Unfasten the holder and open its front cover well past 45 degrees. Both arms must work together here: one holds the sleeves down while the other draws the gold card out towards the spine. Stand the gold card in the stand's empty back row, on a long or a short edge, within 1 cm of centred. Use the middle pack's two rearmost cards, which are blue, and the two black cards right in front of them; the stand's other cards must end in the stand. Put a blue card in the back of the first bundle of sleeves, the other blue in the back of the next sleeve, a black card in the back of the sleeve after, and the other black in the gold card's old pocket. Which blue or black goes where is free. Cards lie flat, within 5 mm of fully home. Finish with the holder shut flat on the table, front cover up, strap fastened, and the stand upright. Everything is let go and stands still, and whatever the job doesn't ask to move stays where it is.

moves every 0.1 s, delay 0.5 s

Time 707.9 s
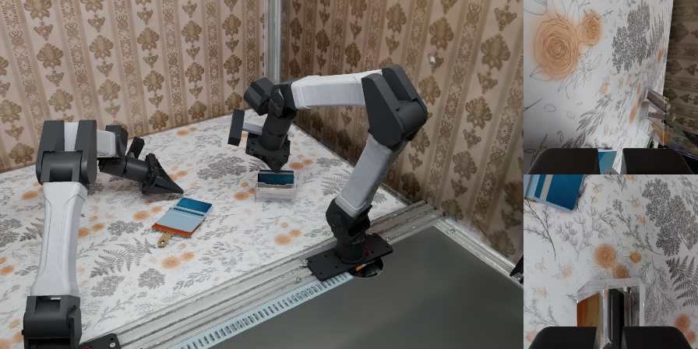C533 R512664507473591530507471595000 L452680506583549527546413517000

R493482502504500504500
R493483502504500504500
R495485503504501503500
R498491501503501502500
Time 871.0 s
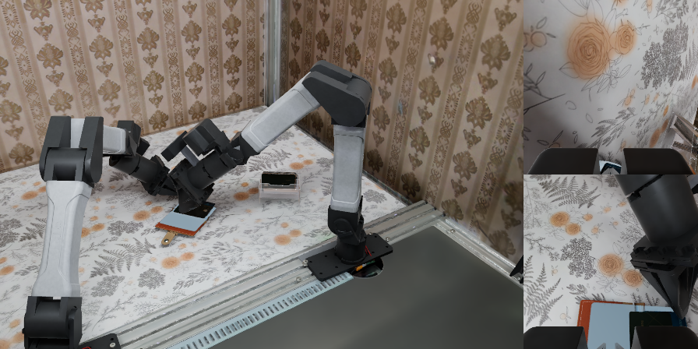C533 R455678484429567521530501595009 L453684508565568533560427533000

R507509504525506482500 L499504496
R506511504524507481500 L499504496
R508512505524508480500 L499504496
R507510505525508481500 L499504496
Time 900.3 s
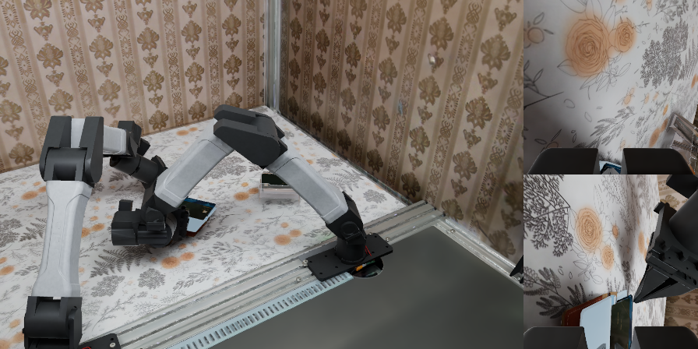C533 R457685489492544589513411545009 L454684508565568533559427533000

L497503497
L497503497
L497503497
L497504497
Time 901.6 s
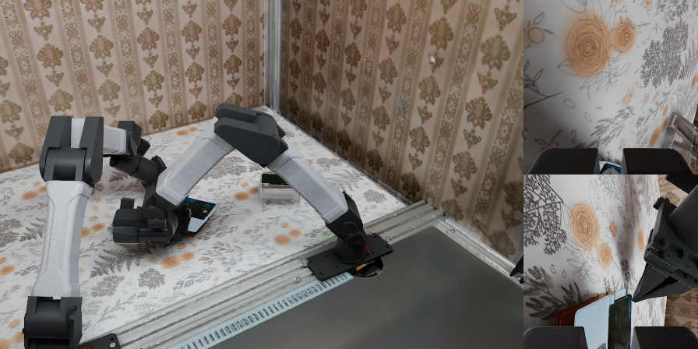C533 R458685490493545589513412545009 L454684508565568533559427533000

R495498494 L497503497
R493499491 L497503497
R492502491 L497504497
R491503491 L497504497
R489502490503498501500 L497504497
R488501488503498501500 L497504497
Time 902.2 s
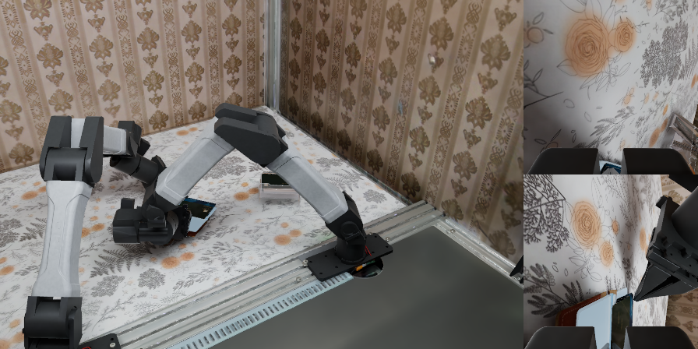C533 R458685489494546589513412546002 L454684508565568533559427533000

R488500487503498501500 L497504497
R488501489503498502500 L497504497
R488502491503498502500 L497504497
R489503494503498502500 L497504497
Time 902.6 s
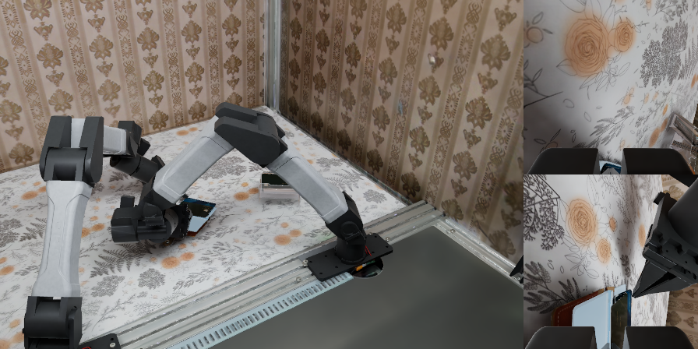C533 R459684489496547588514413547002 L454684508566568533559427533000

R491504495503498501500 L497503497
R493505497504498500500 L497503497
R494505497504498499500 L497504497
R500500500500500500500 L497504497
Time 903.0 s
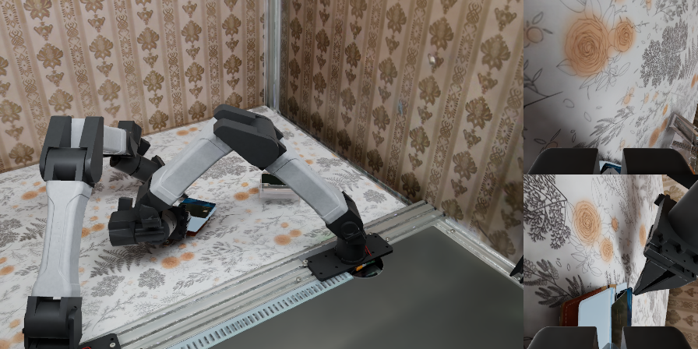C533 R458684486496547588514413547000 L454684508566568533559427533000

R500500500500500500500 L497503497
L497504497
L497504497
R500500503501500501510 L497503497
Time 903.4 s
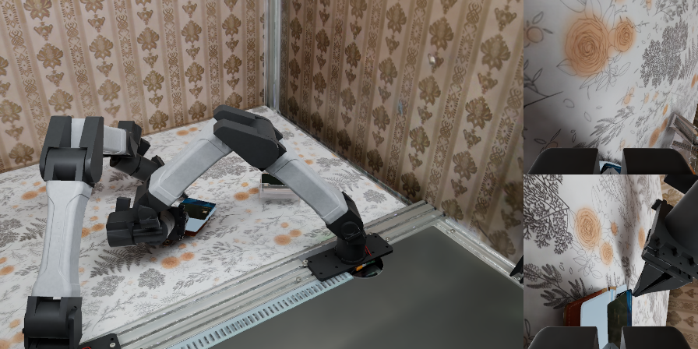C533 R457683485495546588514413547000 L454684508566568533559427533000

R501501506502500501510 L497503497
R501501506502500500507 L497504497
R504500504 L497503497
R506501505 L497504497
R506501506 L497503497
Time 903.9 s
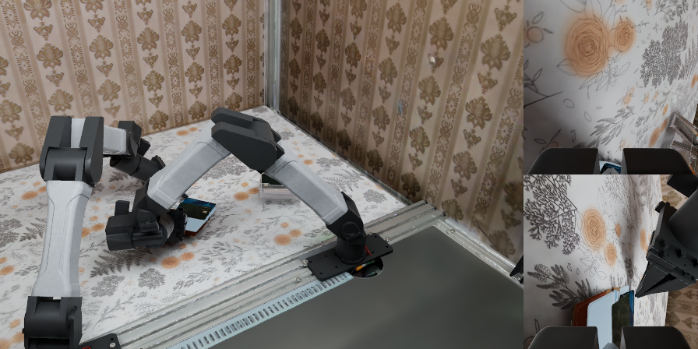C533 R457684485494546589513412546002 L454684508565568533559427533000

R507501507 L497503497
R508501508501499497500 L497504497
R508500509 L497504497
R509499510 L497504497
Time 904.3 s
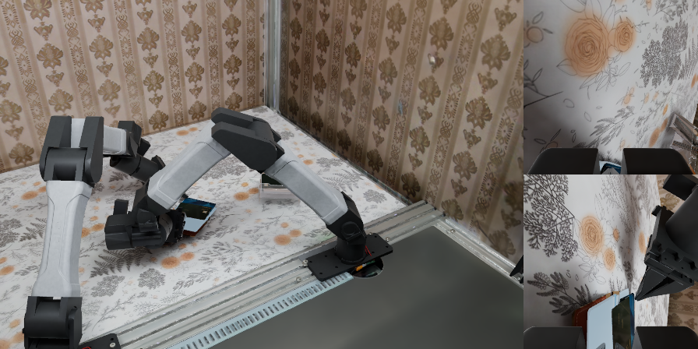C533 R455684485493545589516412546010 L454684508565568533559427533000

R510499510 L497503497
R510499511498501498500 L497504497
R510499511498502498500 L497503497
R510499512497502498500 L497504497
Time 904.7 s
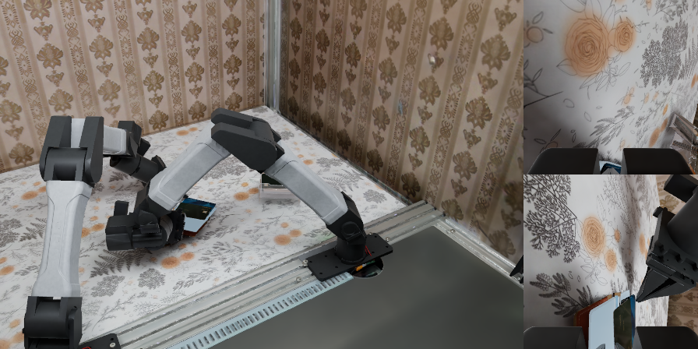C533 R455685485492544589516412545010 L454684508565568533559427533000

R510500510497502499500 L497504497
R509500508497502499500 L497503497
R509499508497502499500 L497504497
R509499508497502499500 L497504497
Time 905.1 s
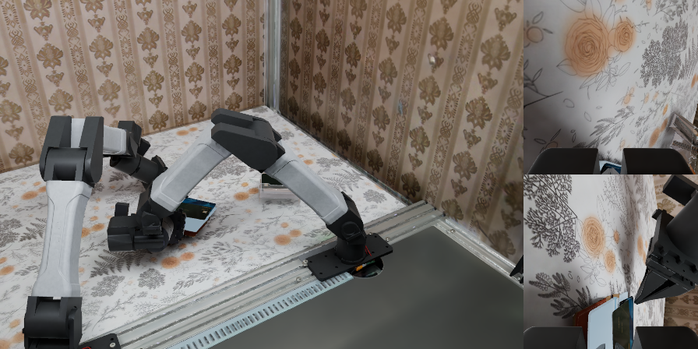C533 R455685486491542590514411543010 L454684508565568533559427533000

R509500508497502499500 L497503497
R509499508497502499500 L497504497
R507500507 L497504497
R505499505 L497504497
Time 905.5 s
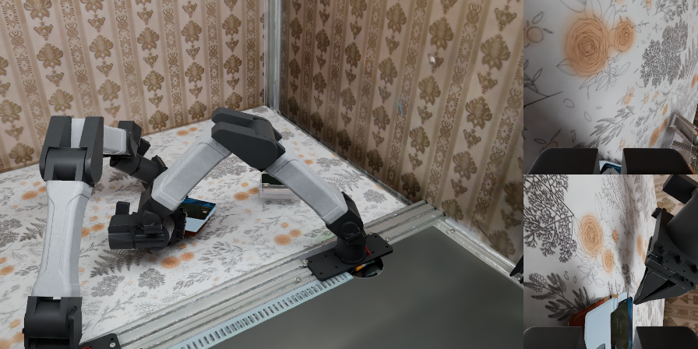C533 R456685487491542590514411543010 L454684508565568533559427533000

R502499502 L497504497
R499499498 L497504497
R499499497 L497504497
R499499498 L497504497
R499499498 L497503497
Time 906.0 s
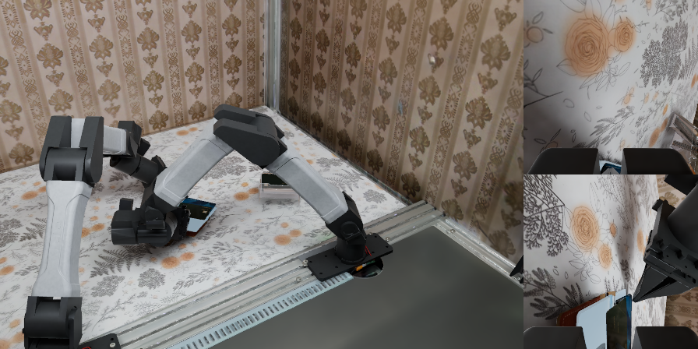C533 R458685489493544590514412545010 L454684508565568533559427533000

R499499498 L497504497
R499499498 L497504497
R499499498 L497503497
R499499498 L497503497
R499499498 L497503497
R499499499500500500495 L497504497
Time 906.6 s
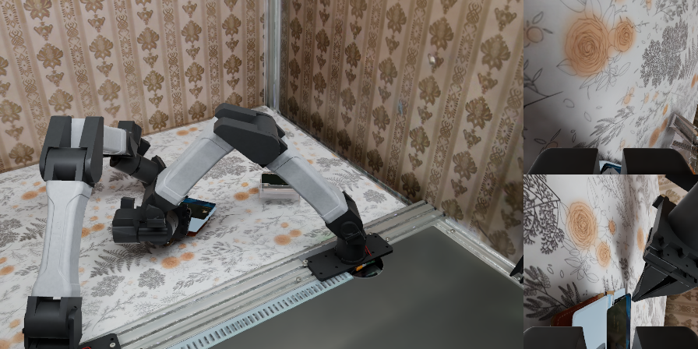C533 R458685490494545589513412545010 L454684508565568533559427533000

R499499499500500500495 L497503497
R499498500501500501496 L497503497
R498498500 L497504497
L497503497
R499498499 L497503497
R498499498 L497504497
R496499497 L497503497
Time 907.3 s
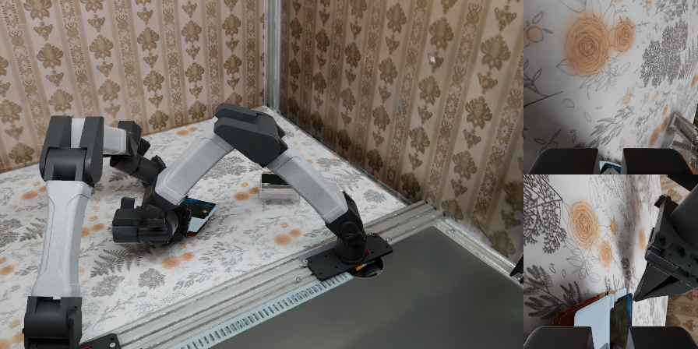C533 R458685490494545589513412546004 L454684508565568533559427533000

R496499496 L497503497
R495500494 L497504497
R493501494 L497504497
R492502493 L497504497
R491502492 L497504497
R490502491 L497504497
R490503490 L497504497
R490503491503498500497 L497504497
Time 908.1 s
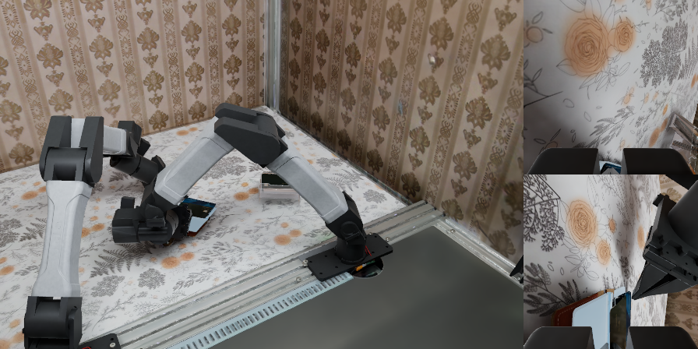C533 R459685489495546589514412546004 L454684508566568533559427533000

R489504492503498501497 L497504497
R489503493503498501497 L497504498
R490503494503498501498 L497504498
R490503494503498501498 L497504498
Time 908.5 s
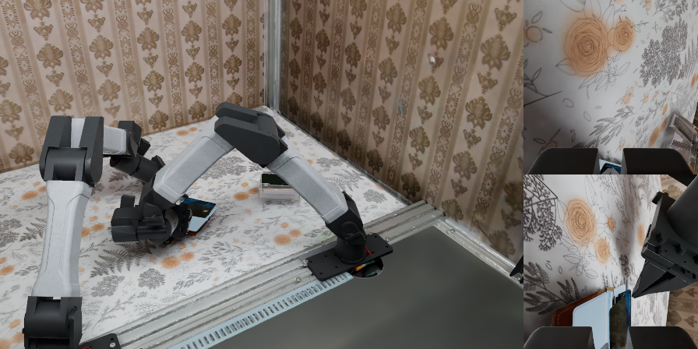C533 R459684489496547588515413547004 L454684508566568533559427533000

R490503494503498501498 L497503498
R492503495502498501498 L497503498
R497505499 L497504498
R502507502 L497504498
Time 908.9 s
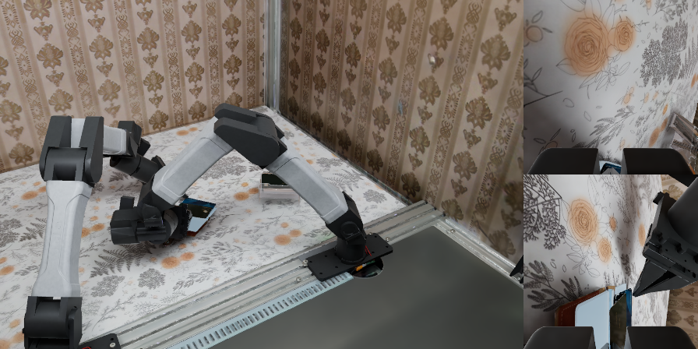C533 R459684488496547588514413547003 L454684508566568533559427533000

R502506503 L496504498
R502505503 L497503498
R502504502 L497504498
R501503501 L496504498
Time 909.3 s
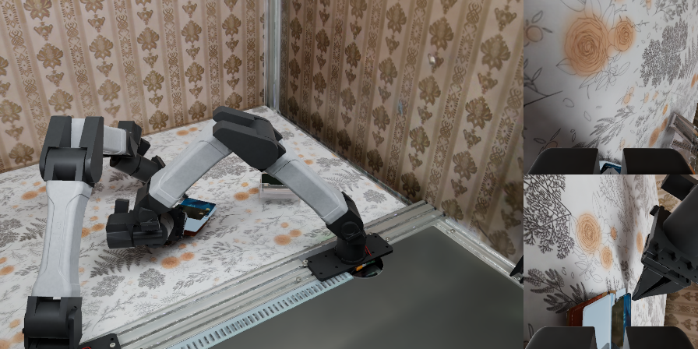C533 R456683486493545589514412545002 L454684508566568533559427533000

R501503501 L497503498
R501502500 L497503498
R502502501 L497503498
R502502501 L497503498
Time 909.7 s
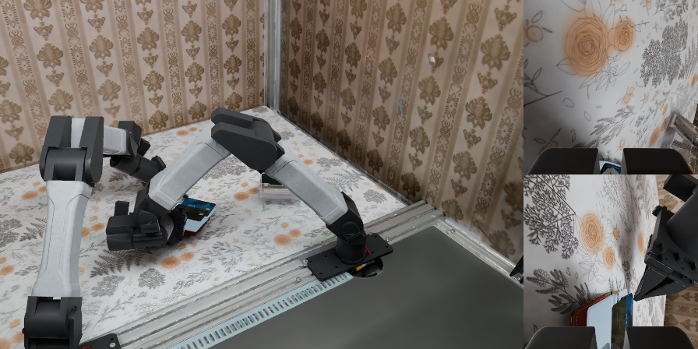C533 R456684486493544590514411544002 L454684508566568533559427533000

R502502500 L497504498
R502502500 L497504498
R502501500 L497504498
R502501500 L497503498
R502501500 L497503498
R502501500 L497503498
R501501499 L497503498
R501500497 L497504498
R500499495 L497503498
R499499493 L497503498
R497498492 L497503498
R495497491 L497503498
R494497491 L497503498
R494496490 L497504498
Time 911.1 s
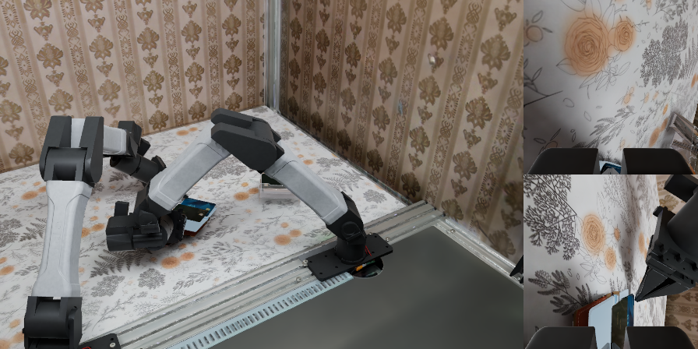C533 R456684486493544590514412545002 L454684508566568533559427533000

R493496490 L497503498
R493496491 L497503498
R492496492501499503499 L496504498
R492496493501499503499 L496503498
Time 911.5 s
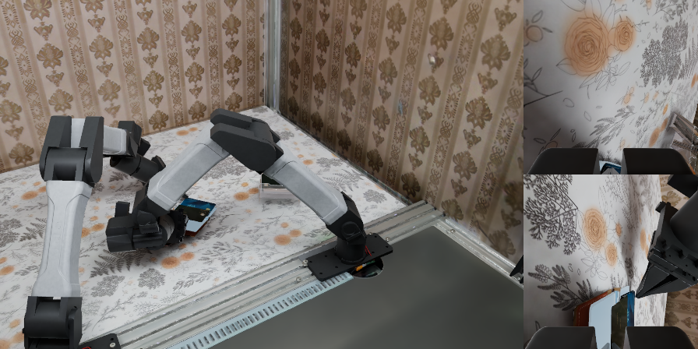C533 R457685485495545589513412545002 L454684508566568533559427533000

R492496493501499503499 L497503498
R492496493501498503499 L497503498
R493496494501498503499 L496503498
R496496496 L496504498
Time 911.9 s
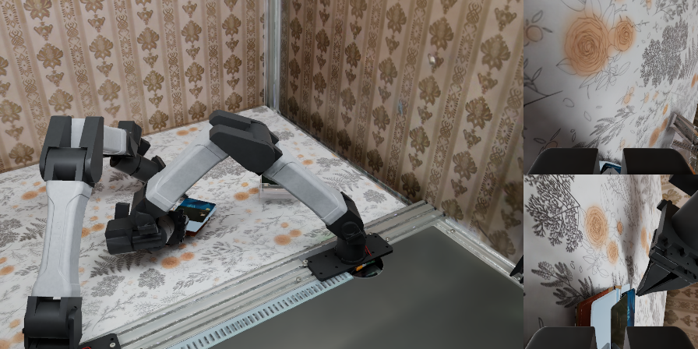C533 R457685485496545589513412545002 L454684508566568533559427533000

R497497499 L497503498
R498497501 L496504498
R499497502 L496503498
R500498502 L497503498
